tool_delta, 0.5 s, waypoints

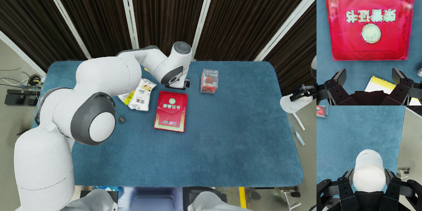R 540 592 258, 0 100 0, 100 0 2, 57. L 89 856 438, 0 100 -1, -99 0 14, 85. Camera 902, -1 93 36, 100 1 0

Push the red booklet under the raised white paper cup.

R500500500500500500501 L505504536500500500500
